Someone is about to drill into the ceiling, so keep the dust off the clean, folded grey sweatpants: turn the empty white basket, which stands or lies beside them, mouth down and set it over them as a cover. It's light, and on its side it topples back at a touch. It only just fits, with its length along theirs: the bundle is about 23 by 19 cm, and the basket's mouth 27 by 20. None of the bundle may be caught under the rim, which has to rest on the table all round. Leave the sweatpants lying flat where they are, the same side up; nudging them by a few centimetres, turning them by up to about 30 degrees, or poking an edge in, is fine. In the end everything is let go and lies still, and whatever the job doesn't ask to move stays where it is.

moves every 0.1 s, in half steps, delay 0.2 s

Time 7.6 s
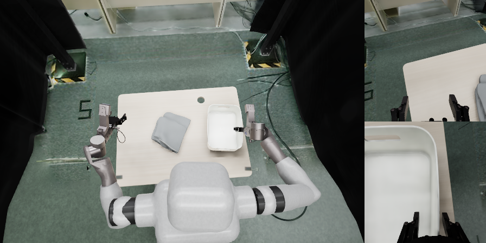C570 R584810350491593536599512494040e624734257 L413768361512558581599503484071e426759234

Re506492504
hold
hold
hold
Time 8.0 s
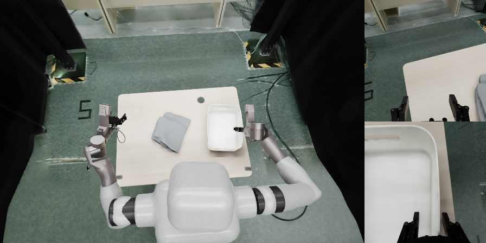C570 R584810351491593536599512494040e624733258 L413768361512558581599503484071e426759234

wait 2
R512498497500500500461
R522496496500498502461
R520498498498500500474
R510500499498500498494
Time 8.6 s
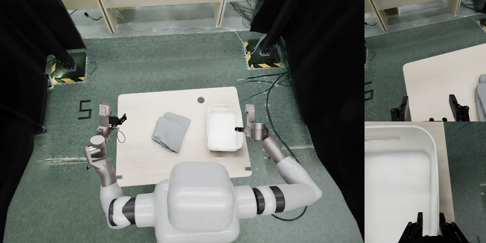C570 R585810351490593536599513495017e625733258 L413768361512558581599503484071e426759234

R506502498
R506502498
R506502498
R506502498
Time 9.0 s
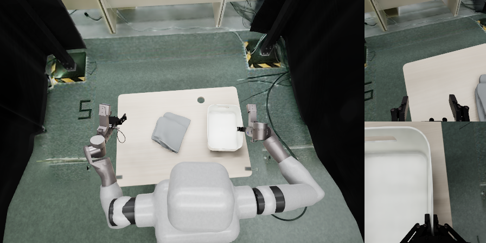C570 R586809351489593535599513495004e626731257 L413768361512558581599503484071e426759234

R504486498
R504470498
R484470497503502508498 L523508484504504496500
R462476497509504519498 L547518466507508491500
R460486493507504519498 L547524462505508488500
R457494491506504523498 L547522462505508490500
